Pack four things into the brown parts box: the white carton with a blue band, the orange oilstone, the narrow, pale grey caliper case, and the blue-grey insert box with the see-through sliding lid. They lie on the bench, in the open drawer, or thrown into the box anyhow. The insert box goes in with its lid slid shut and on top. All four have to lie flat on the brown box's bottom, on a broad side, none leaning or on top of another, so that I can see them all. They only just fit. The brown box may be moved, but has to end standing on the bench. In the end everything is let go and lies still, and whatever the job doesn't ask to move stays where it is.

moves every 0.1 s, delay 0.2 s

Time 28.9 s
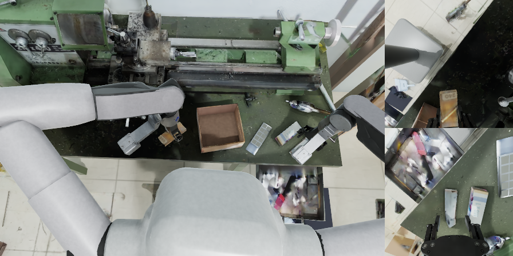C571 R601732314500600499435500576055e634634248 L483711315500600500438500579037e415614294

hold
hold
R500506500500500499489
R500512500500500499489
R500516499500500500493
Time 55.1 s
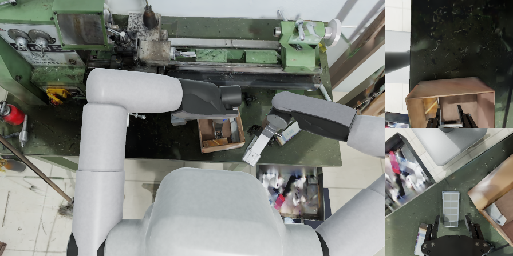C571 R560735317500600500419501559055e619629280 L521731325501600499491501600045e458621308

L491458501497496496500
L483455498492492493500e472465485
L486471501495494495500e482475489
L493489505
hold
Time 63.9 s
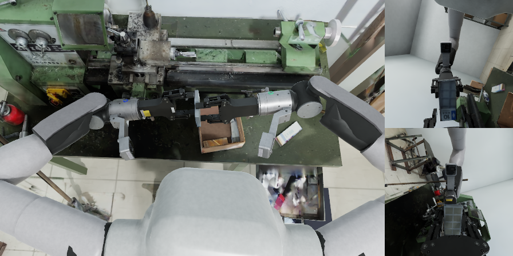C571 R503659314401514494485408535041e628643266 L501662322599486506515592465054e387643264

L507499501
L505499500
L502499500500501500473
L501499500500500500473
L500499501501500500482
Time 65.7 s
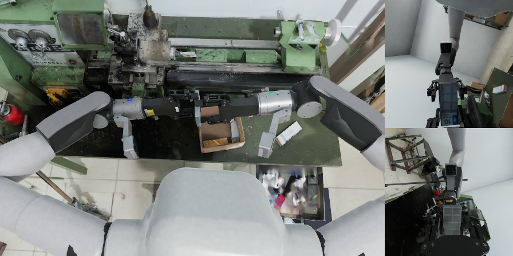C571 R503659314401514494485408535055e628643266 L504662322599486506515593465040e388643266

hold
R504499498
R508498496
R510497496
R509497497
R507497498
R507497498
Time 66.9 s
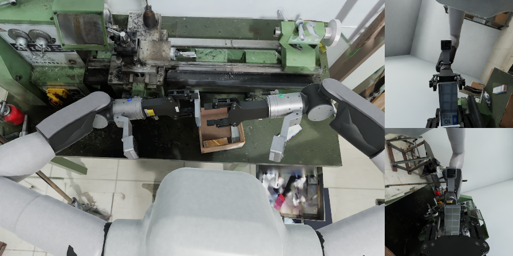C571 R508657312401514494485408535055e631642260 L504662322599486506515592465041e388643266

R504498499
R504498499
R503498499
R503499499
R503499499
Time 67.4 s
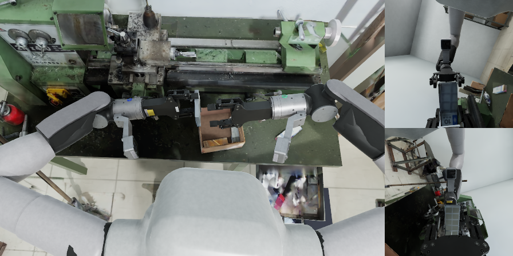C571 R510657311401514494485408535055e631641259 L504662322599486505515592465041e388643266

R503499499
R503498499
R503498499
R503498499
R503499498
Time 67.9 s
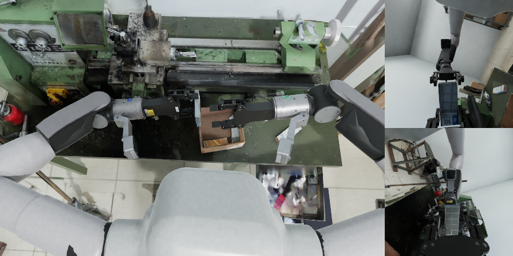C571 R511656310401514494485408535055e632641257 L504662322599486505515592465041e388643266

R503499498
R502499499
hold
hold
hold
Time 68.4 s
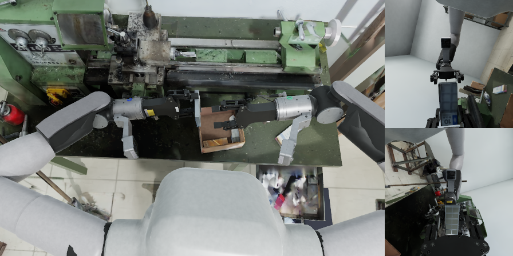C571 R513656310401514494485408535055e632640255 L504662322599486505515592465041e388643266

hold
R506514506501503493500e502497496
R526548519501510478500e505492486
R555580532500518464500e508488474
R580587535498523459500e509490467
R584571526496523464500e507494467
R561543514496516478500e504498477
R526515504499507492500e502499489
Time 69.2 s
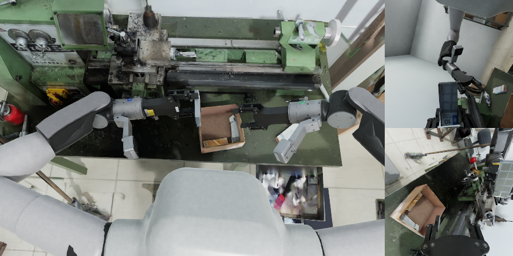C571 R537688320422561516451426547055e635637247 L504662322599486505515592465041e388643266

R506503502
hold
hold
hold
R509516504496502494500e499498508
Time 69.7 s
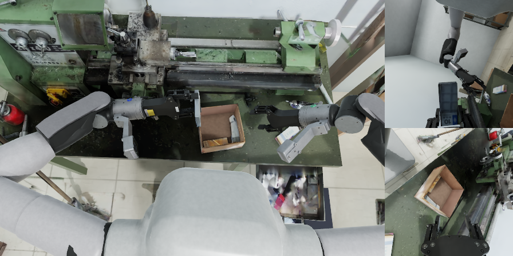C571 R548695322433571522447434553055e635636243 L504662322599486505515592465041e388643266

R535552510489507479500e495494525
R568584513482512463500e490490543
R590588508479514455500e484487552
R591567503482513457500e481488549
R566536501489509469500e485491533
R528513501496503487500e493496515
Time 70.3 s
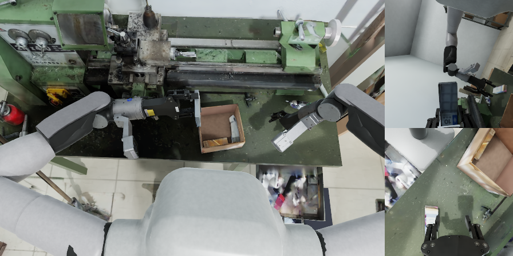C571 R578726325481598506437483576055e632633256 L504662322599486505515592465041e388643266

R505502501
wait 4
L503501498501501501490e501500502
L510505495503504503490e504500509
L520511489507509505490e508500519
L529517485511513508490e514499529
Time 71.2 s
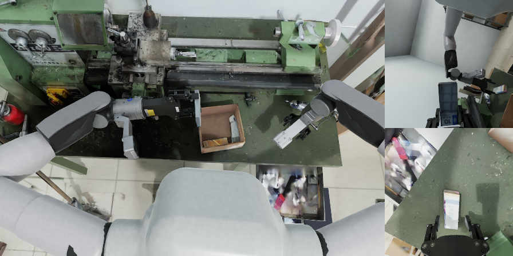C571 R590732325500600500439500580055e629631264 L505662321599487504514593466041e389643267

L535521481514516511490e519496536
L538526477517519513490e525493541
L538533475520522515490e532489545
L536540475522525517490e539484547
L530545477525526519490e546478546
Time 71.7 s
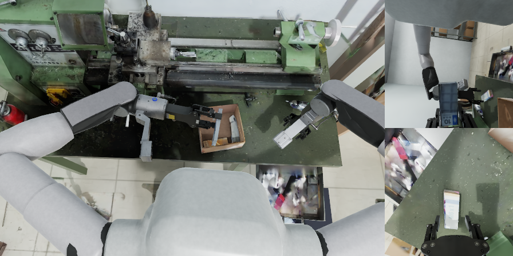C571 R590732325500600500439500580055e629631264 L520673310597507476490599489041e398641282

L523549483527527521490e552472542
L515551492529527522490e557469537
L507550502531528523490e561466530
L500547513532527523490e563465522
L495540525532526523490e563465514
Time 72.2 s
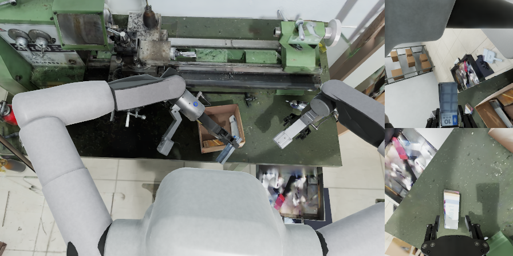C571 R590732325500600500439500580055e629631264 L530698301567556451466582546041e423629302

L492531534531524523490e561467507
L492521540530522521490e557470500
L492512542527520519490e552474496
L493505541524517517490e545479493
L496499536520514513490e536484492
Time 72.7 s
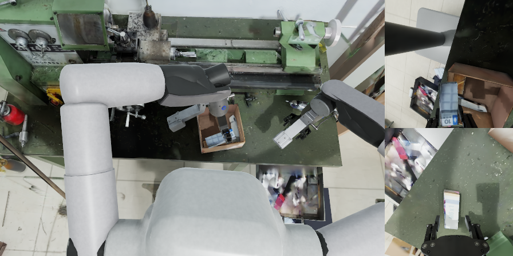C571 R590732325500600500439500580055e629631264 L527716316520595475475530592041e452614306

L498497528515510510490e527488493
L500497518509505506490e517493495
L500498508504502502490e507497498
L499499504
L500500503
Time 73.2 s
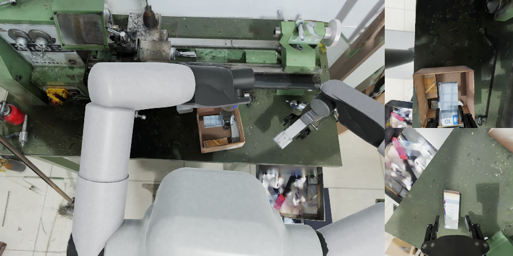C571 R590732325500600500439500580055e629631264 L526716329501600499490501600041e466608303

L500500502
L500500502
hold
hold
hold
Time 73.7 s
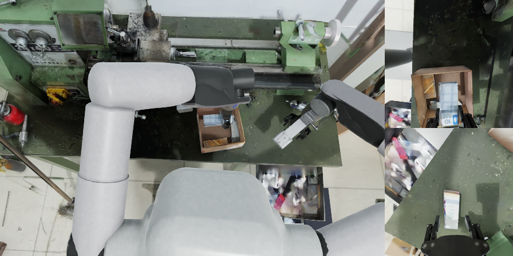C571 R590732325500600500439500580055e629631264 L526715329500600500491500600041e466608303

L499515502
L498530504
L496539502
L497528500e494529511
L499528498e493532510
L503533497
L502537496
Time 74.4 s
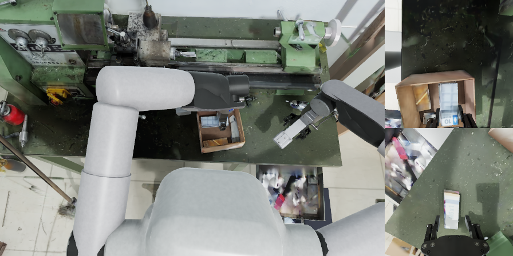C571 R590732325500600500439500580055e629631264 L524728332500600502491498600041e467617306

L500525497
L500514497e496519503
L500505500500500500514e495513502
L502503497499499499507
hold
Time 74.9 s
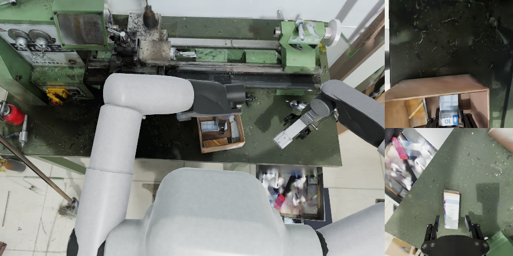C571 R590732325500600500439500580055e629631264 L525739331500600501491499600041e466627308

hold
hold
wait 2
L500493499
L500486500
L495489488500500500460
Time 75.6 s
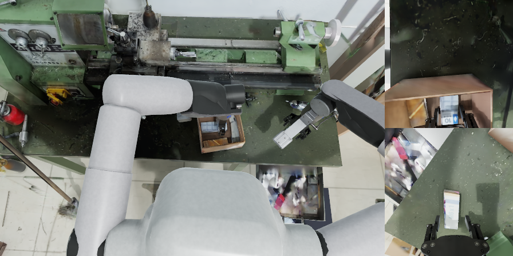C571 R590732325500600500439500580055e629631264 L525740331500600500491500600048e465628309

L489496474500500500460
L488501470499501500472
L494500484499501500485
L499499495500501500495
hold
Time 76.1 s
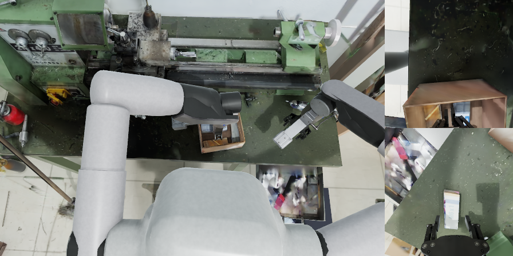C571 R590732325500600500439500580055e629631264 L521737323500600500491500600003e459626309

hold
hold
L500508501
L500517501
L499515502500500501514
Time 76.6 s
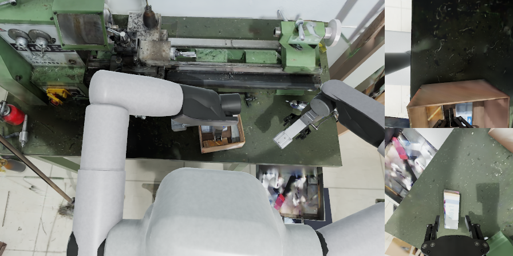C571 R590732325500600500439500580055e629631264 L521737322500600500491500600000e459627309

L498507503500500501507
L499500508500500500528
L498498511500500500522
L498497514500500500516
L497497515
